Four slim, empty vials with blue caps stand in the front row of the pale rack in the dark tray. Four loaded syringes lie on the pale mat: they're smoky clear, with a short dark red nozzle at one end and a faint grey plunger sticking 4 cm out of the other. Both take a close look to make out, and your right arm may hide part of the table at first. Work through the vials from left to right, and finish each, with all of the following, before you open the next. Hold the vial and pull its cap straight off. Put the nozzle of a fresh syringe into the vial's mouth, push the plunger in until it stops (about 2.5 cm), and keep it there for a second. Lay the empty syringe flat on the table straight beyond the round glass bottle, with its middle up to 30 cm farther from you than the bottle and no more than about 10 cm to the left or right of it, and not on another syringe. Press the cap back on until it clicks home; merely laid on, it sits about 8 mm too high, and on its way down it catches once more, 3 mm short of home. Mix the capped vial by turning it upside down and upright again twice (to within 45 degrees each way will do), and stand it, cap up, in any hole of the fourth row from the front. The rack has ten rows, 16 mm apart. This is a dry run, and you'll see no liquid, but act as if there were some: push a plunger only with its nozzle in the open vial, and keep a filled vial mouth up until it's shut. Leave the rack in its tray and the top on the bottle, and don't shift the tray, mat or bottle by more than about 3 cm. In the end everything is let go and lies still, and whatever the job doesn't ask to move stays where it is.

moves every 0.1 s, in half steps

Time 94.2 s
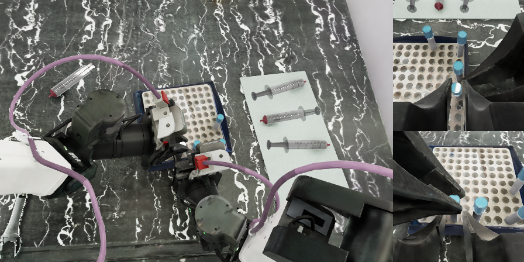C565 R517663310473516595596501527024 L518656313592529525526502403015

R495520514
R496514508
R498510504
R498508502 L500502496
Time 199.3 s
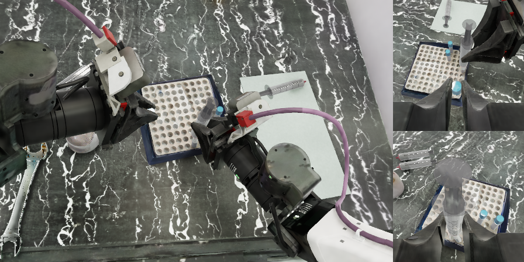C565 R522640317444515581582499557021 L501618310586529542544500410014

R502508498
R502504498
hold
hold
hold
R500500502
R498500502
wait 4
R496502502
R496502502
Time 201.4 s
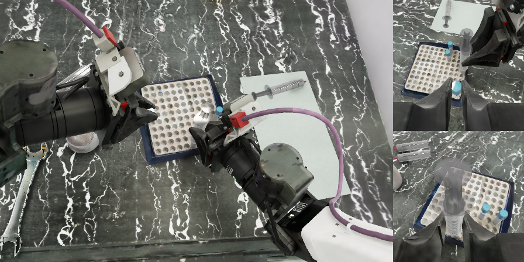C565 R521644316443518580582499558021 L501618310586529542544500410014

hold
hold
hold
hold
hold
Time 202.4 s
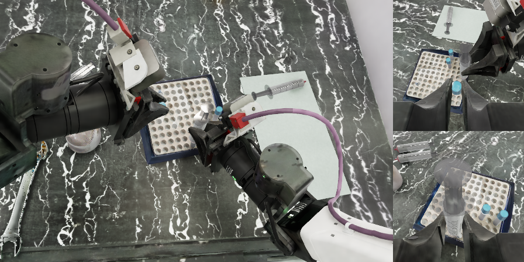C565 R521644316443518580582499558021 L507613312586528543544502410014

L599468522
L594488531498498498490
L574512534
L560518535498496498490
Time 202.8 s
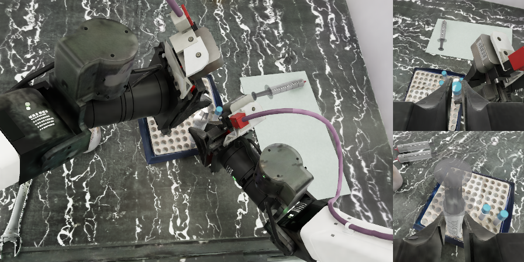C565 R521644316443518580581499558021 L522612315586529541542502409014

L539518522500496496490
L523514513502498492490
L512516507502498492490
L508528504502498494490
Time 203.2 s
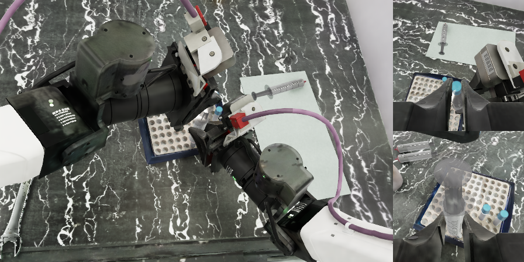C565 R521644316443518580581499558021 L525613317587527542543503410014

L504548500
L502560500
L498566498494498504490
L496568496492498506490
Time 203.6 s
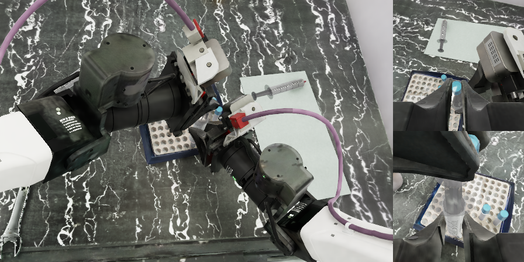C565 R521644316443518580581499558021 L525619317587527542543503410014

L490574491487498509490
L485582487485498513490
L479598483479496519490
L473614478475496525490
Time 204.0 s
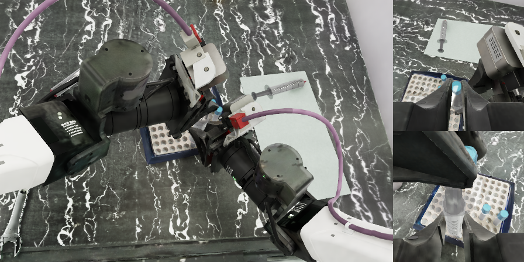C565 R521644316443518580581499558021 L525620317587526542543503410014

L467628474470496530490
L462642468466496536490
L458654466462496540490
L452666461458496544490
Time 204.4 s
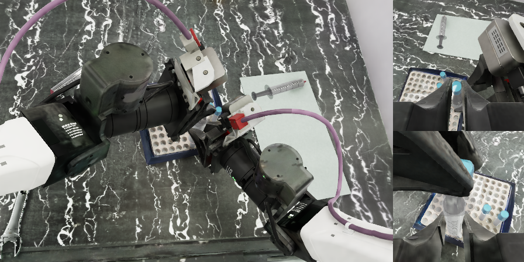C565 R521644316442518580581499559021 L524622317586528542543502410014

L448674457455496546490
L445682453453496549490
L443682453453496549490
L441682451453496549490
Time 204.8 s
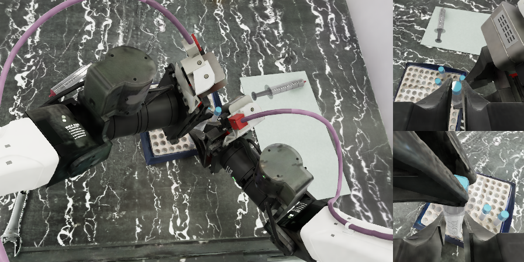C565 R521644316442518579581499559021 L524625317585531542543501410014

L441684451453496549490
L441684451453496549490
L441684451453496549490
L439684451453496551490
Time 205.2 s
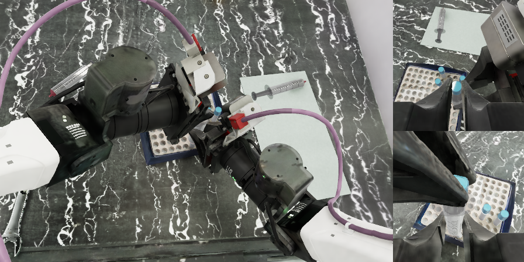C565 R521644316442518580581499559021 L524625317585531542543501410014

L439684449451496551490
L439684449451496551490
L439684449451496551490
L439684449453496551490
L439684449453496551490
L439684449451496551490
L437686448451496551490
L437688446451496553490
L435690446451496553490
L435692444449496553490
L441680451453496549490
L448670457458496544490
L462628468468496530490
L477586479481498519490
L487546485489498509490
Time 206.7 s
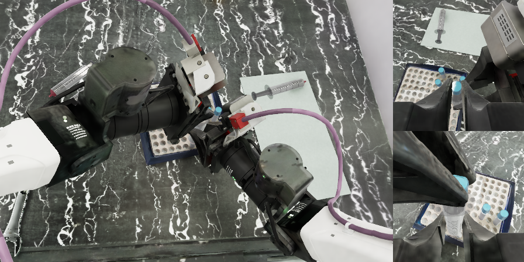C565 R521644316443518580581499558021 L524625317586531542543501410014

L496508494498500500490
L494484492502500494490
L497458490507500490490
R498500500 L479450479507502490490
L462444470505502490490
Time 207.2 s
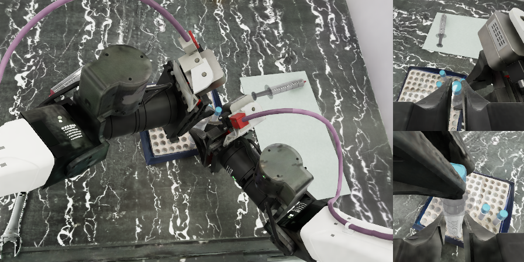C565 R521644316443518580581499558021 L524621316587527542543503410014

R498492500502498500490 L418484455494494504490
R498482500504498502490 L383536443481488519490
R498464498508498506490 L373558437474480529490
R498446496513498511490 L384552433474478529490
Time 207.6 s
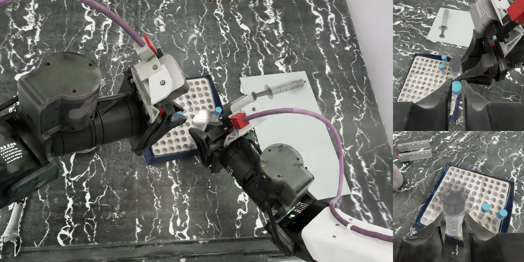C565 R521644316443519580581499558021 L510616308584529545547502412014

R498418494521498517490 L423532442481482523490
R500392494529498524490 L453524449485486517490
R500358492536496532490 L476534467485492513490
R501338490542496538490 L487540481485494513490
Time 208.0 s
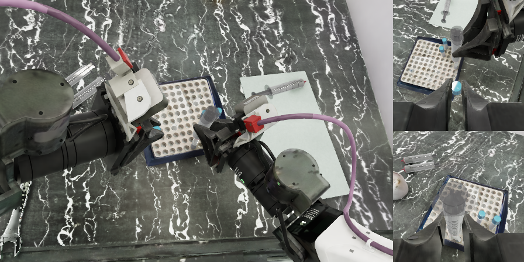C565 R523635314442509581581500558021 L503615301580535548551502414014

R484372501522494539490 L488534493489494509490
R469414514502492538490 L490526497492494506490
R443456557470494540490 L494520498494496504490
R423468594449496545490 L496518496494498504490
